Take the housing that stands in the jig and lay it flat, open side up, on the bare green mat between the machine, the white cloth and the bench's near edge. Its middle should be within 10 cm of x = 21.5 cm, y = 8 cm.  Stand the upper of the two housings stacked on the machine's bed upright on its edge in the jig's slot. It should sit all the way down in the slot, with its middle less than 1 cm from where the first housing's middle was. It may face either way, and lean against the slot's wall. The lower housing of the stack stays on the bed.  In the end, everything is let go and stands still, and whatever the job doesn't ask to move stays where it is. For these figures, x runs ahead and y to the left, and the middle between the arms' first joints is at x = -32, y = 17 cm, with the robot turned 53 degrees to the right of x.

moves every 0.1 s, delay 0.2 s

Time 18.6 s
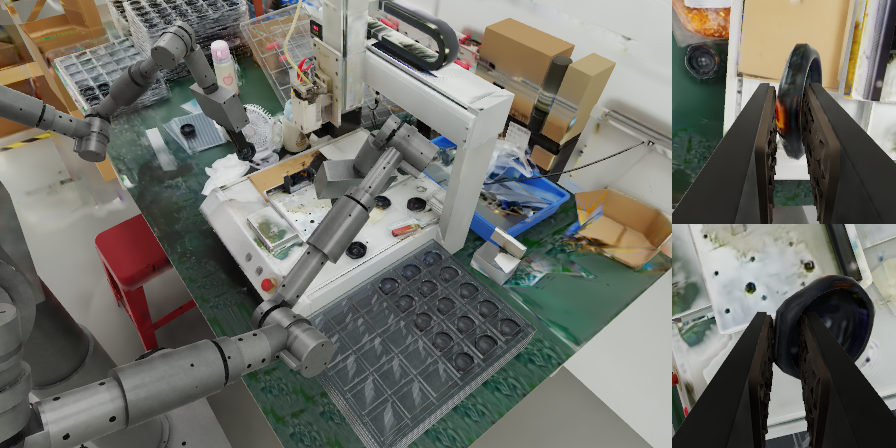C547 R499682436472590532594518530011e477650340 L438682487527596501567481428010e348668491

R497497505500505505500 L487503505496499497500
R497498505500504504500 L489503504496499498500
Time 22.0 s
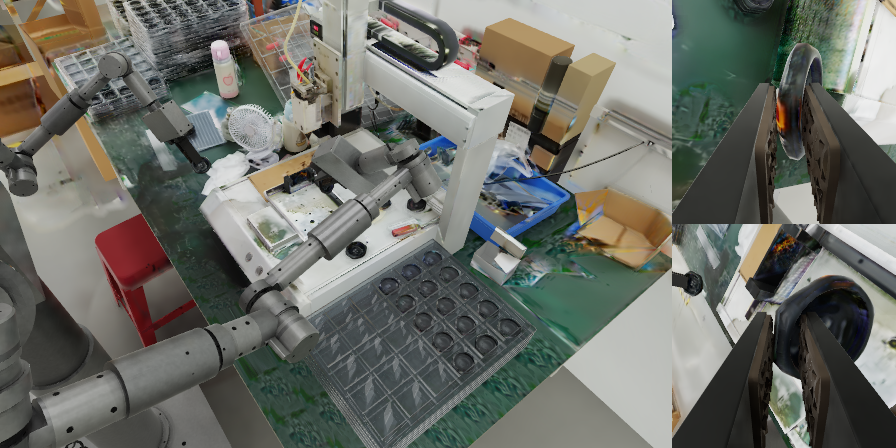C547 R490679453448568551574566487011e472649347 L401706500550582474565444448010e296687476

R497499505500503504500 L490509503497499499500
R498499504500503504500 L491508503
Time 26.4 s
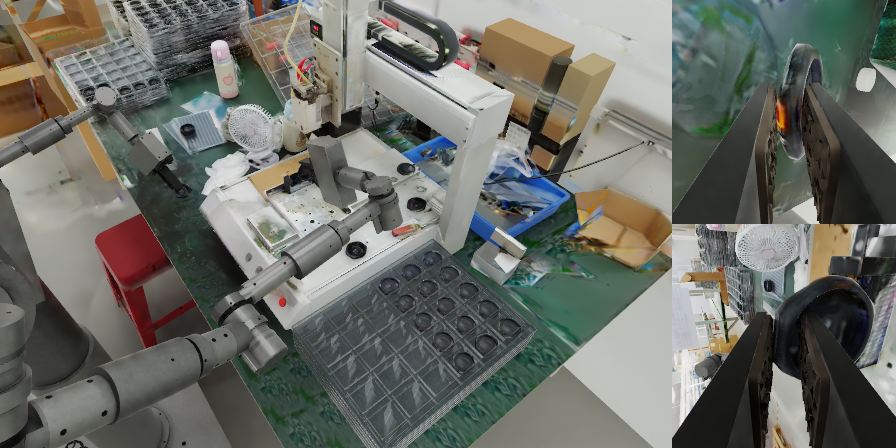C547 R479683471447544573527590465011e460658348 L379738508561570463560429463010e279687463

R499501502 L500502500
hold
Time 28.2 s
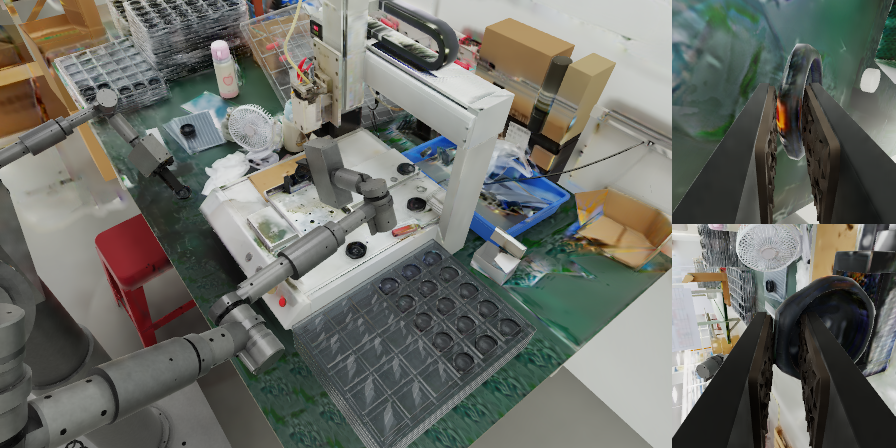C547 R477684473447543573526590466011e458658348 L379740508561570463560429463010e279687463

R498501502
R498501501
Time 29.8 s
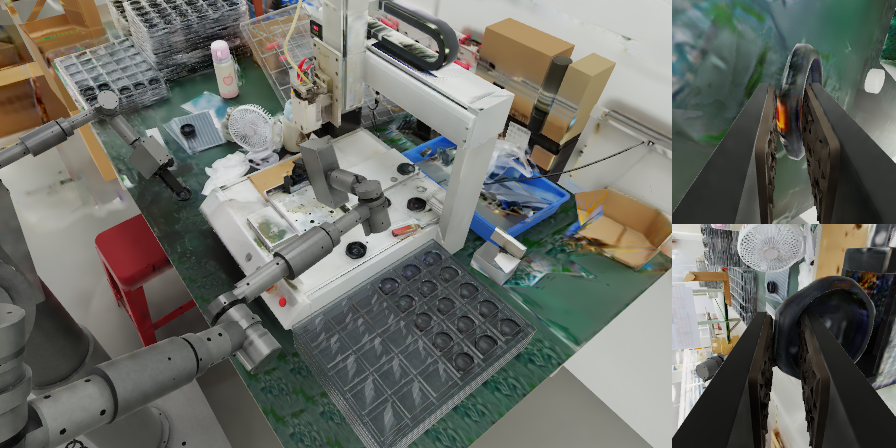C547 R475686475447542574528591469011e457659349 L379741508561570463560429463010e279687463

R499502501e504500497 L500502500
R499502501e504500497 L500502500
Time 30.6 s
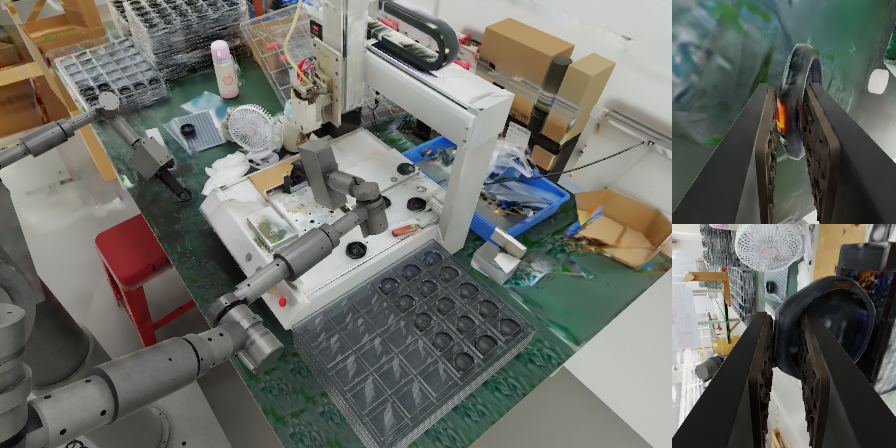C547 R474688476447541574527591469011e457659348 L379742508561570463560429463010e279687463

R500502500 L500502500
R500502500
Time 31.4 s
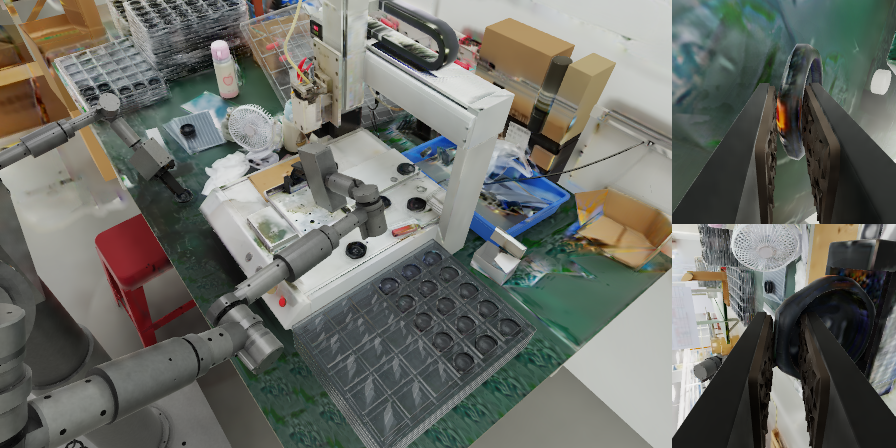C547 R474690476447541574528591469011e457659348 L379743508561570463560429463010e279687462

R500502500 L500502500
R500502500
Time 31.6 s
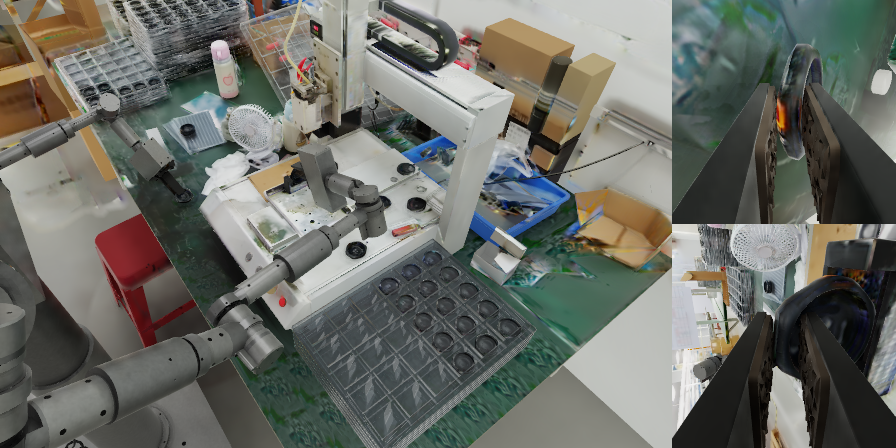C547 R474690476447542574528591469011e457659348 L379744508561570463560429463010e279687462

R500502500
hold
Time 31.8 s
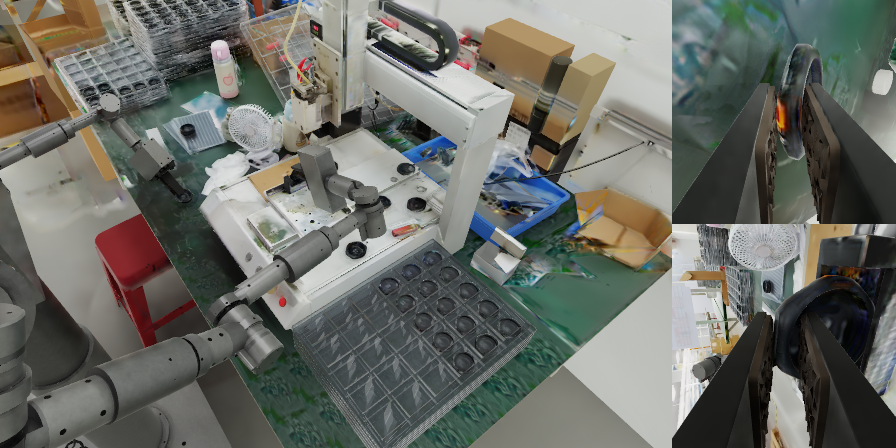C547 R474691476447542574528591469011e457659348 L379744508561570463560429463010e279687462

R500502500 L500501500
R500502500 L500502500
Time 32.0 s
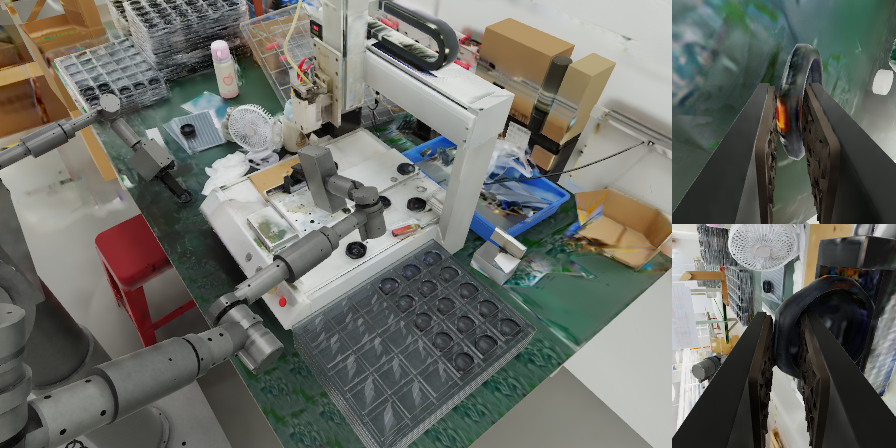C547 R473691476447542574528591469011e457659348 L379744508561570463560429463010e279687462

R500502500
R500502500 L500501500
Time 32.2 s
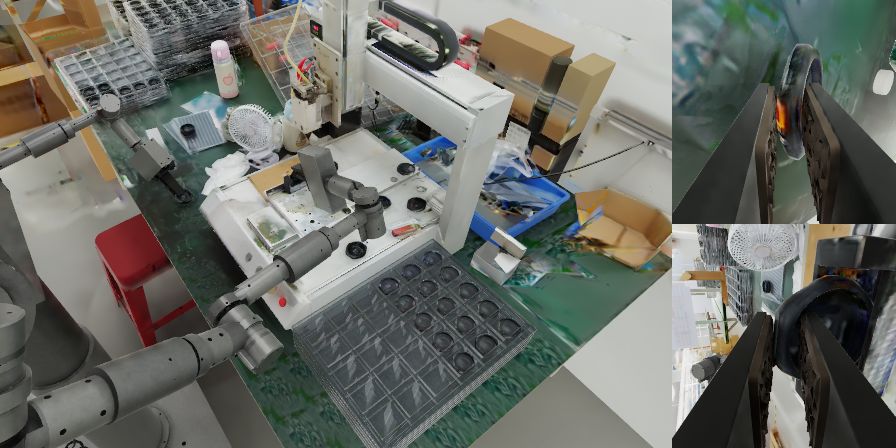C547 R473691476447542574528591469011e457659348 L379744508561570463560429463010e279687462

R500502500 L500502500
R500502500 L500502500
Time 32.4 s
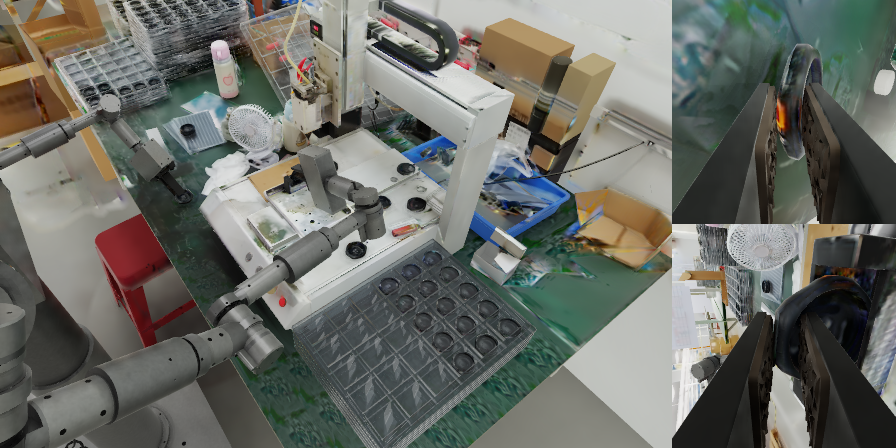C547 R473692476447542574528591469011e457659348 L379744508561570463560429463010e279687462

R500502501
R500502501 L500502500
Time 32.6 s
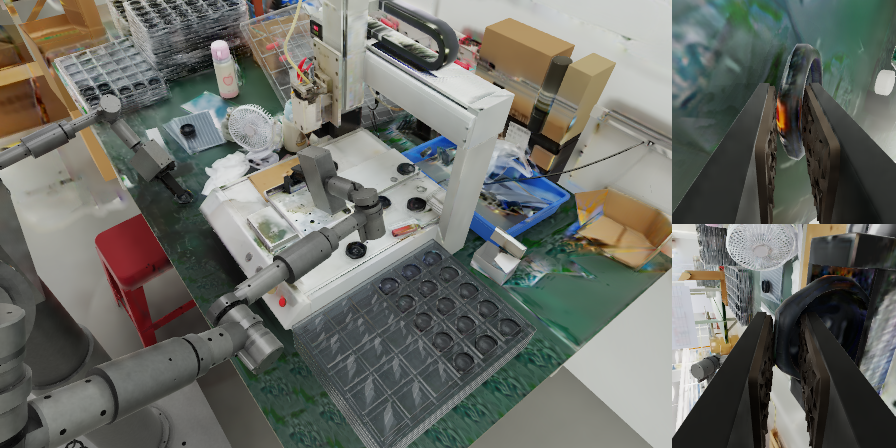C547 R473692476447542574528591469011e457659348 L379745508561570463560429463010e279687462

R501502500 L500502500
R501502500 L501501500
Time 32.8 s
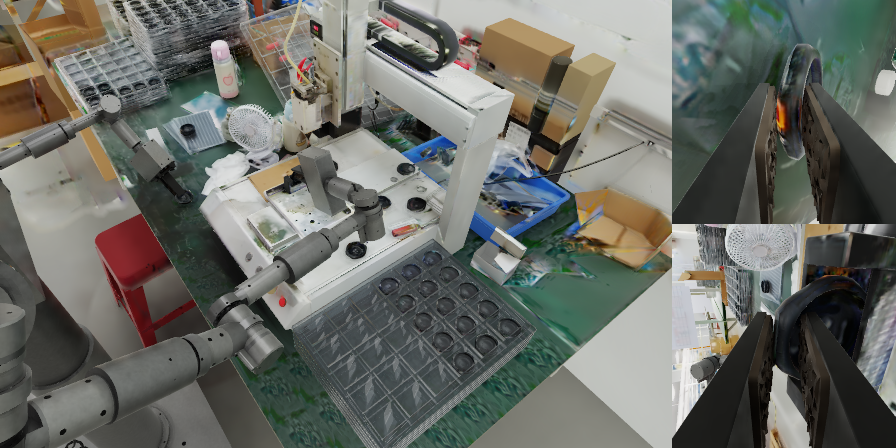C547 R473693476447541574527591469011e458659348 L379745508561570463560429463010e280687462

R500503500 L500502500
R500503500
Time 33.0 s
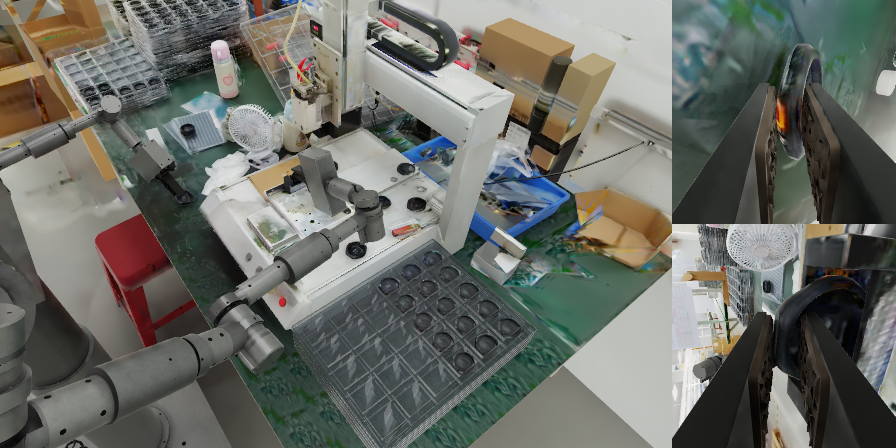C547 R474693476447541574527591469011e458659348 L379745508561570463560429463010e280687462

R500500500 L500500500
R500500500
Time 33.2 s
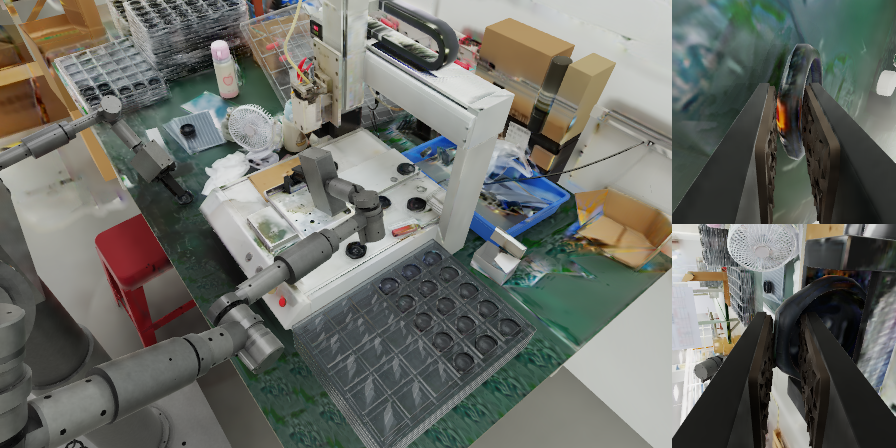C547 R474693476447540574527591469011e458659348 L379745508561570463560429463010e280687462

hold
hold
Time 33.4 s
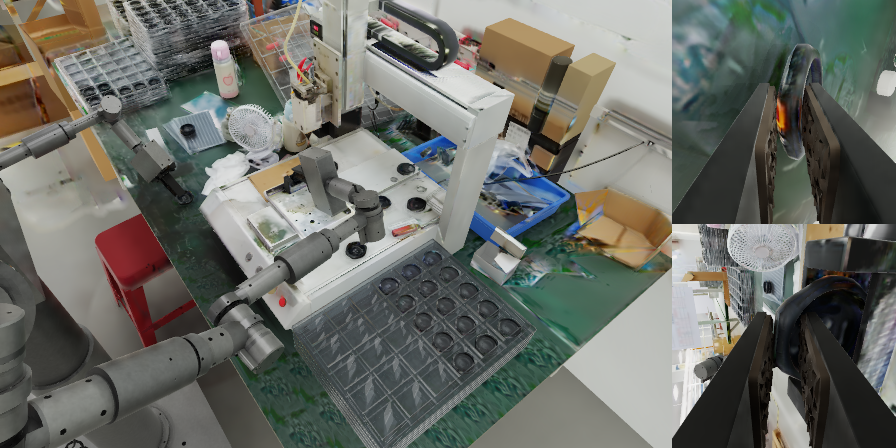C547 R474693476447541574527591469011e458659348 L379745508561570463560429463010e280687462

hold
R500500500500500500514 L500499500500500500514
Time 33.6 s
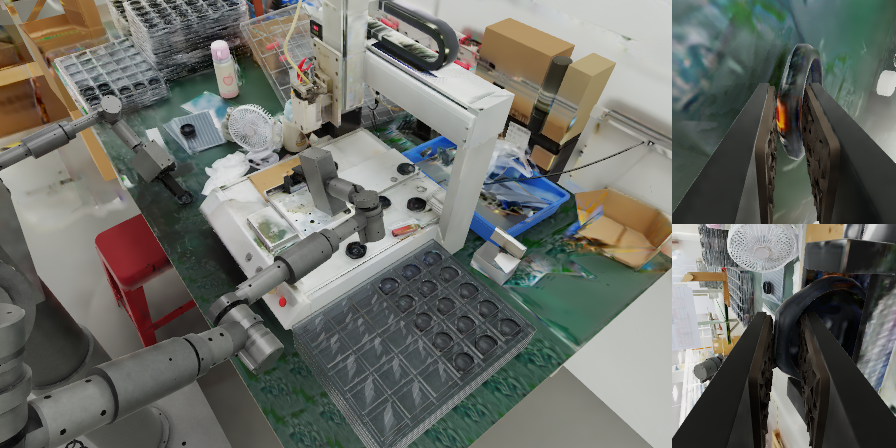C547 R474693476447541574527591469011e458659348 L379745508561570463560429463010e280687462

R500500500500500500506 L500498500500500500510
R500499500500500501504 L499498500500500500506
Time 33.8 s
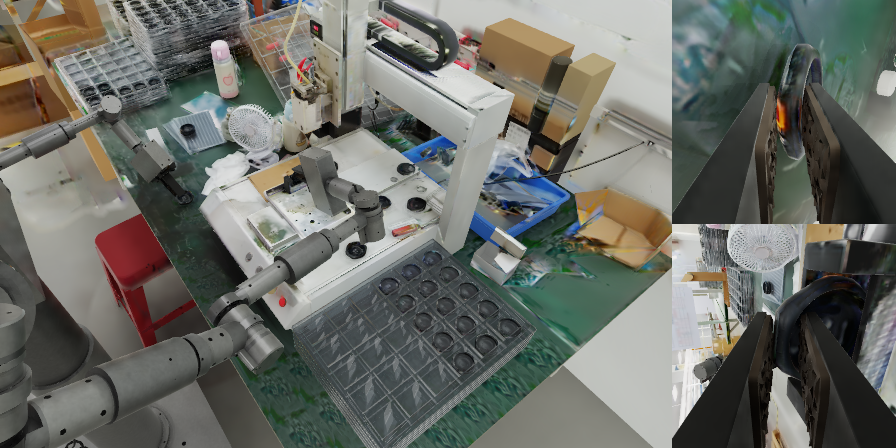C547 R474693476447541575527591469020e458659348 L379745508561570463560429463020e280687462

L498498501500500500505
R501499499 L497498502
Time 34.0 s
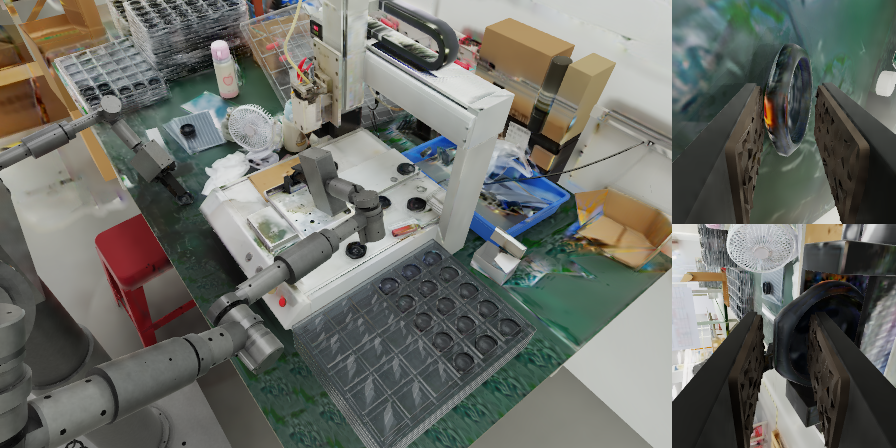C547 R474693476447541574527591469022e458659348 L379745508561570463559428463024e280687462

R502498497 L495498503
R503497495 L494499504
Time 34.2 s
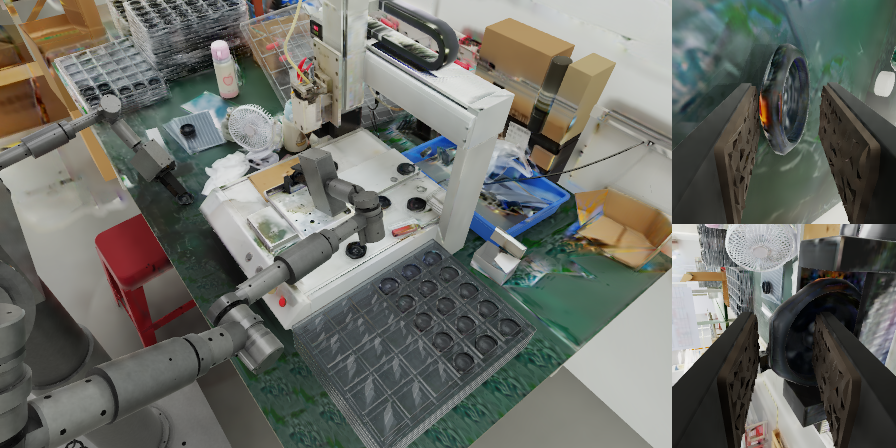C547 R474693476447541574527591469024e458659348 L379745508561570463559428463026e279687462

R504496493 L493499504
R506495492 L493497504
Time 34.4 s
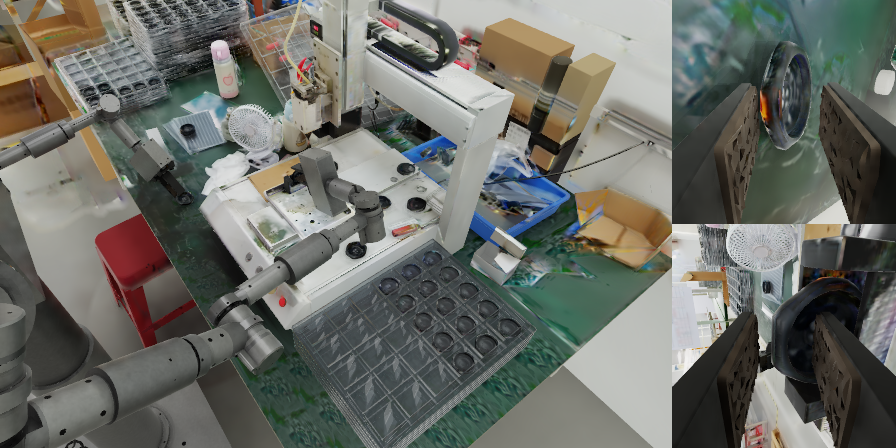C547 R474693475447541574527591469024e458659348 L378744509561570463560428464026e279687462

R508494491 L492496505
R507494491 L493495504
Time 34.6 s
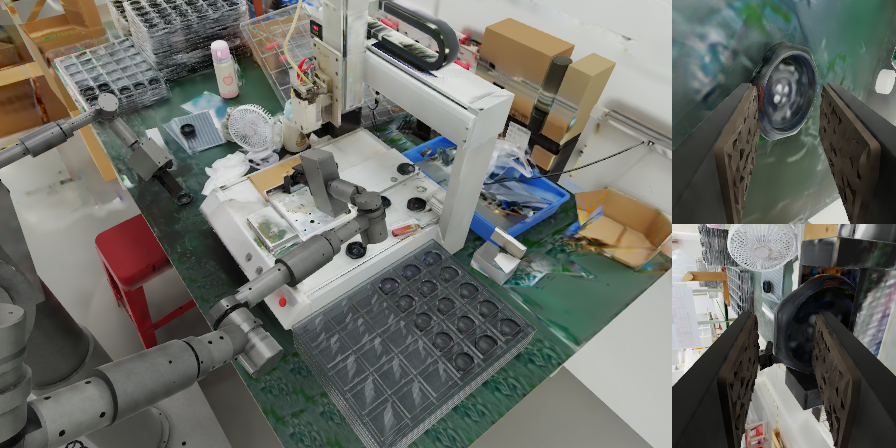C547 R475692473447541574527591469024e458660347 L376744509561570463560428464026e278686463

R507494491500500500508 L494493504500500500505
R507493491500500500508 L494491504500500500505
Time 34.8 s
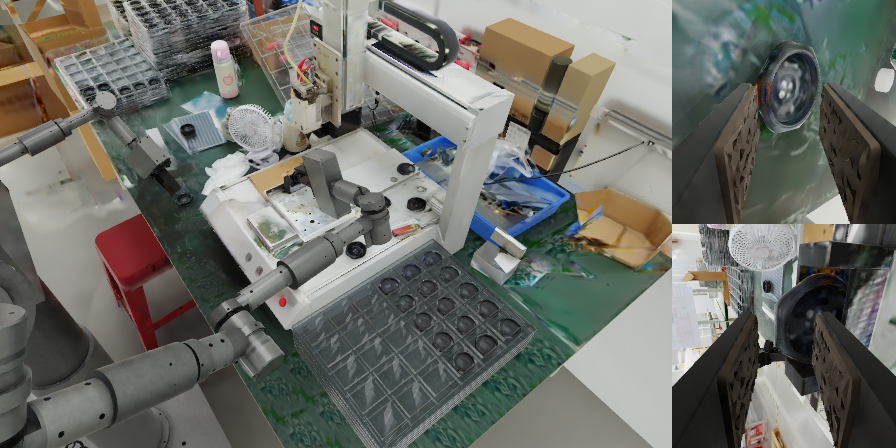C547 R477690471447541574527591469024e458661346 L374743510561570463560428464026e277686463

R507493491 L494490504
R506494492 L494491503
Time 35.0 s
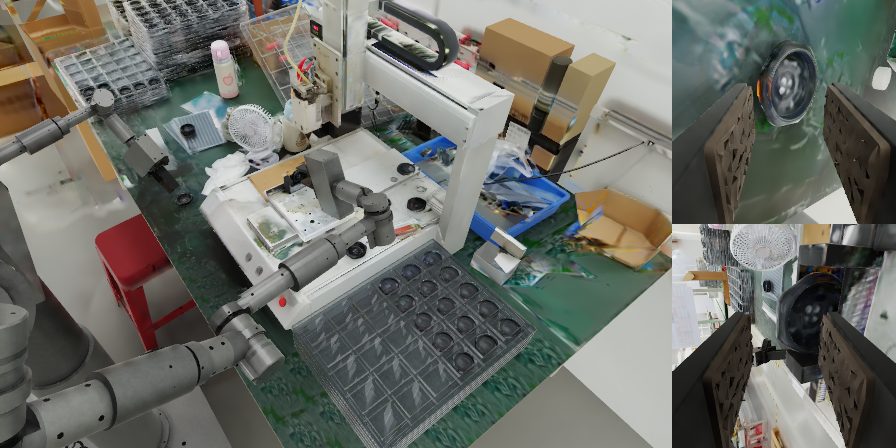C547 R479689469447541574527591469031e459661345 L373741511561570463559428463031e277686464

R505495493 L495492503
R505496494 L496493503
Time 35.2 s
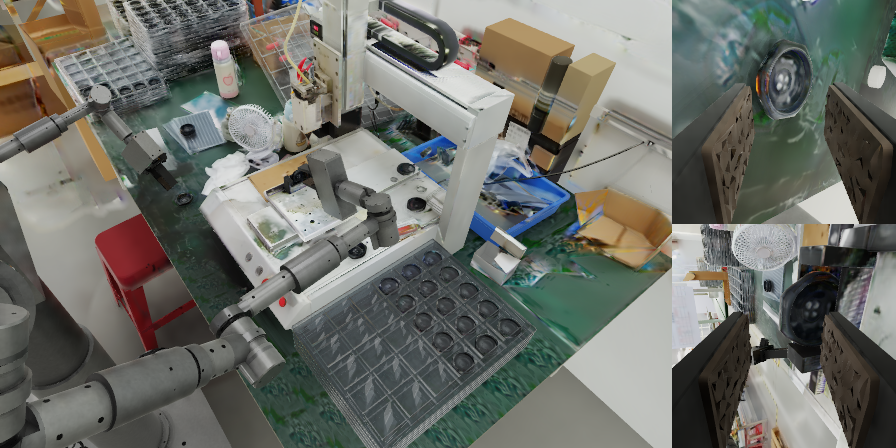C547 R480688467447541574527591469031e459662344 L372739512561570463559428463031e276686464

R503497496 L498496502
R504490494 L494484504
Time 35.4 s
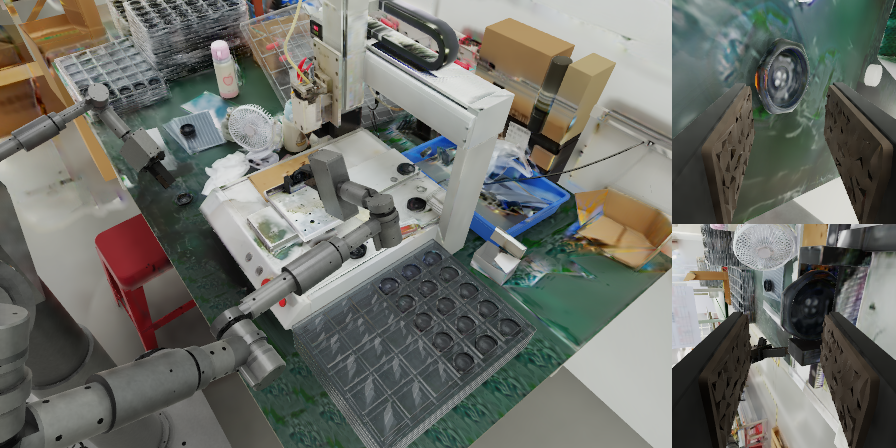C547 R481687466447541574527591469031e459662343 L371737512561570463559428463031e275685464

R506482491 L489469506
R505488494 L492480505
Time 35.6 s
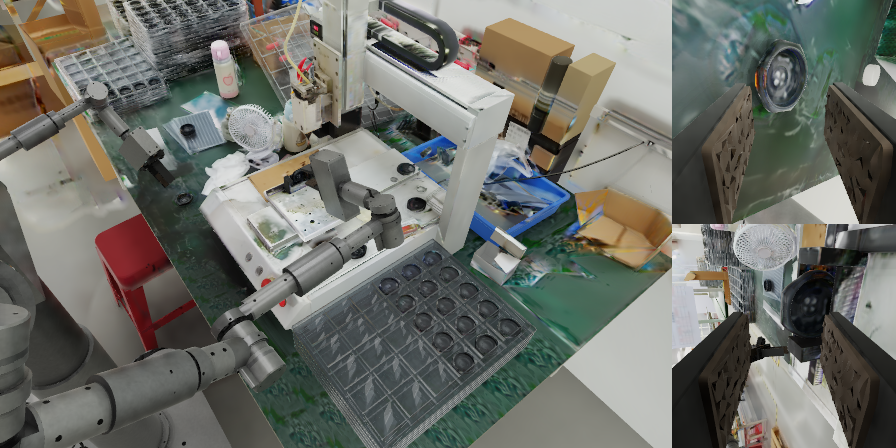C547 R481685465447541574527591469031e460662343 L370734513561570462559428464031e275685465

R502497499 L498496502
hold
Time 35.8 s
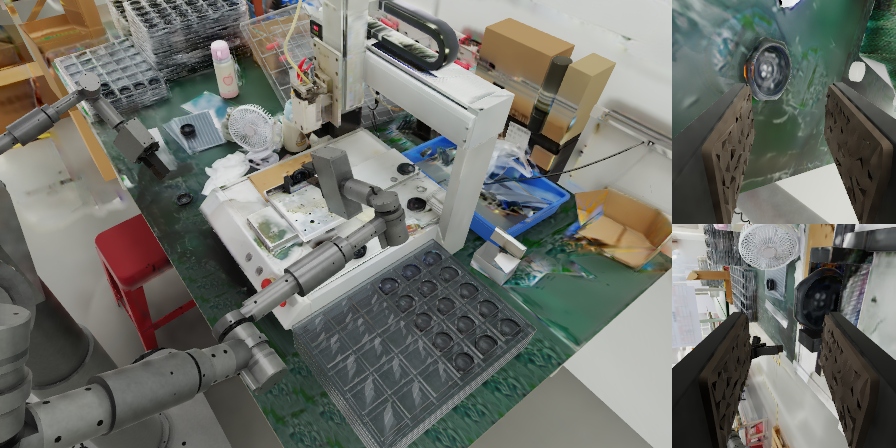C547 R483681464447541575527591470031e460662342 L368729514561569463559428463031e273685466

hold
hold
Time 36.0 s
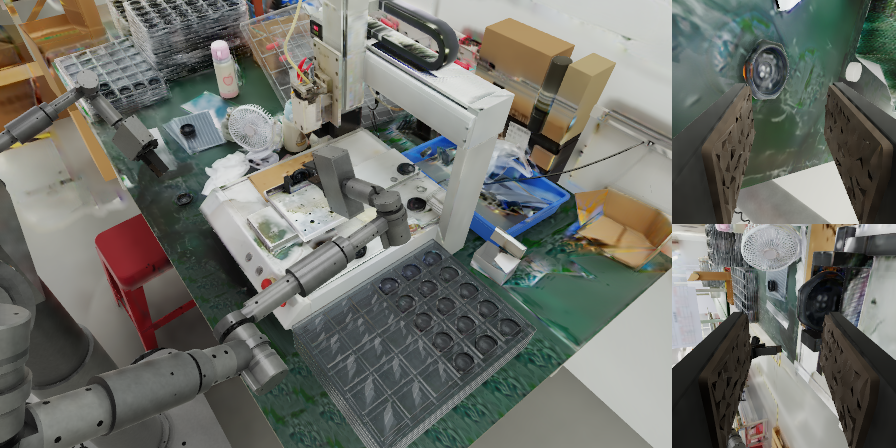C547 R483682463447541574527591469031e461662342 L368729514561570463559428463031e273684466

hold
hold
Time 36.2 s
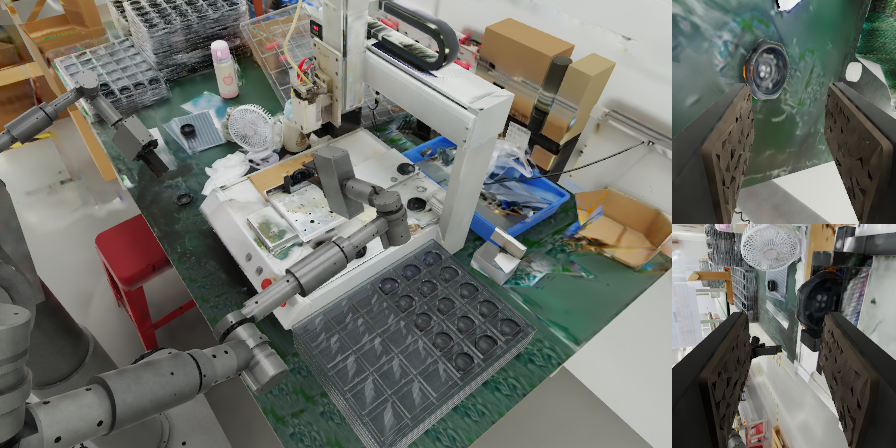C547 R483682463447541574527591469031e461662342 L368729514561570463559428463031e273684466

hold
hold
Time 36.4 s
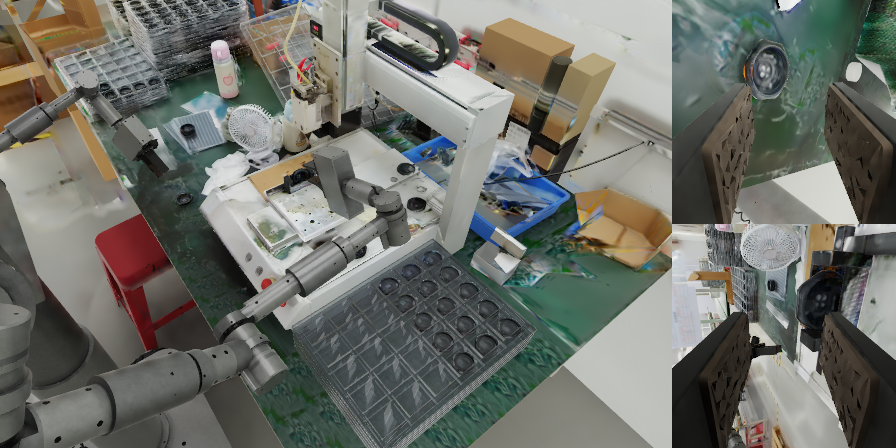C547 R483682463447541574527591469031e461662342 L368729514561570463559428463031e273684466

hold
hold
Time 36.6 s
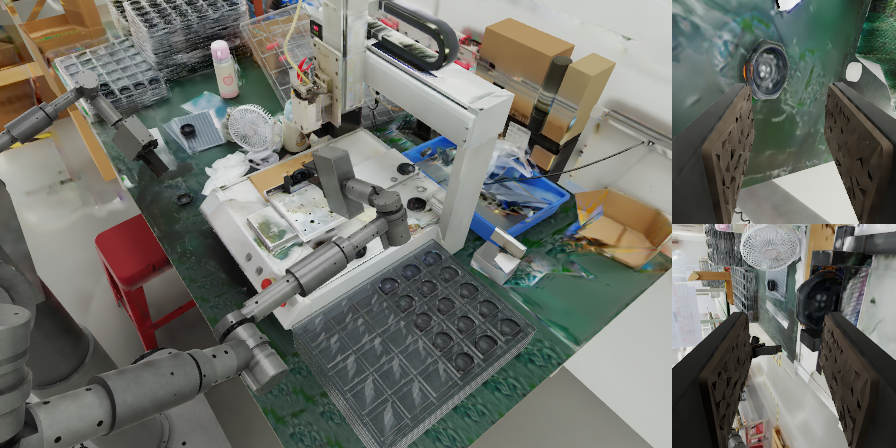C547 R483682463447541574527591469031e461662342 L368729514561570463559428463031e273684466

hold
hold
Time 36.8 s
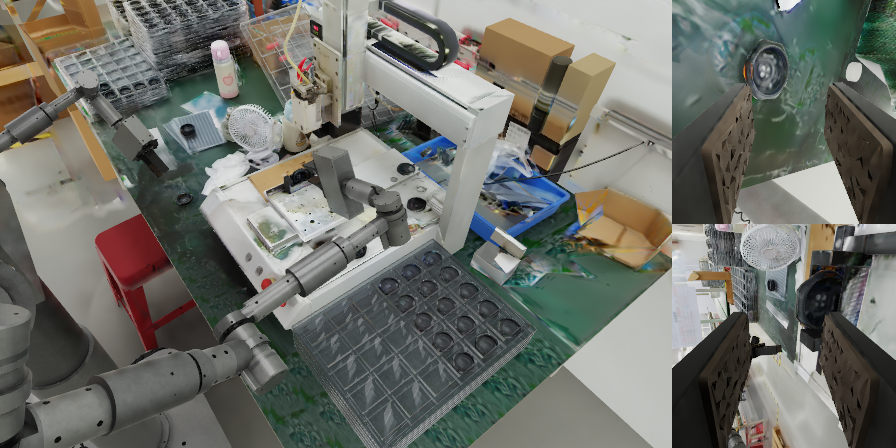C547 R483682463447541574527591469031e461662342 L368729514561570463559428463031e273684466

hold
hold
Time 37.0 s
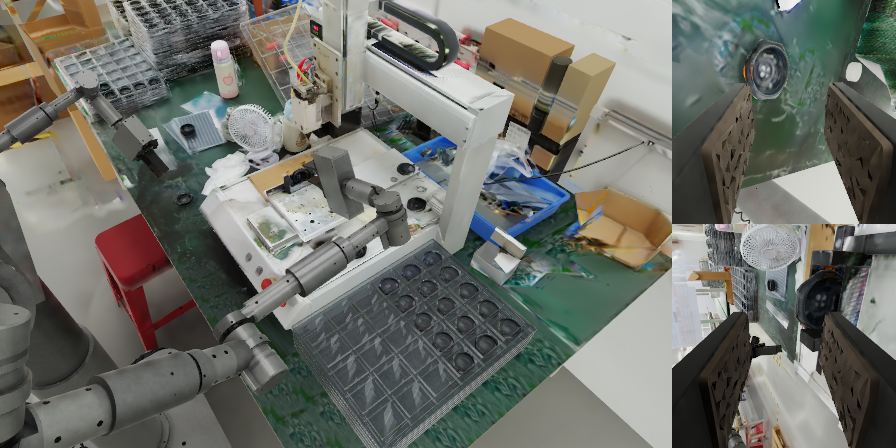C547 R483682463447541574527591469031e461662342 L368729514561570463559428463031e273684466

hold
hold
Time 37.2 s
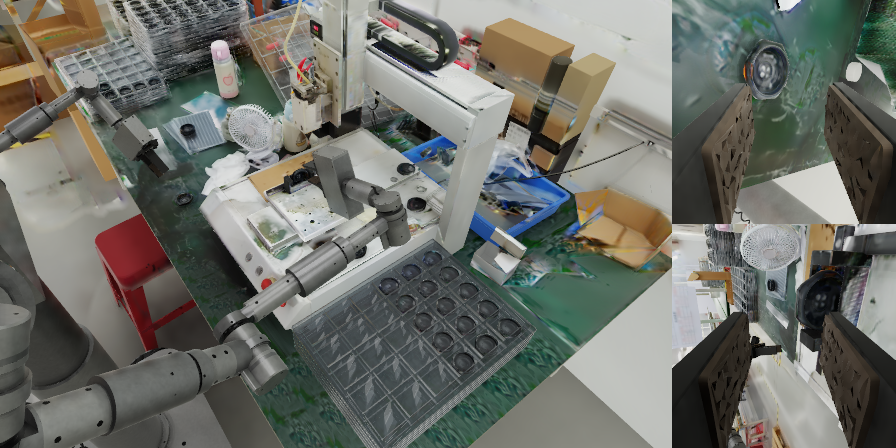C547 R483682463447541574527591469031e461662342 L368729514561570463559428463031e273684466

done
